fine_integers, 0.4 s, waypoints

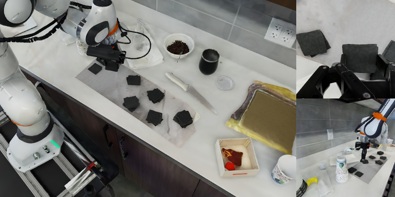R 417 66 77, 0 0 -100, -54 84 0, 54. Camera -50 -661 1043, 39 41 -82, 72 -69 0
41715,6600,7690,8752,-30117,28,5381

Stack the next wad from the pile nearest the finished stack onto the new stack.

39069,12718,4334,4719,-31057,-3,1311
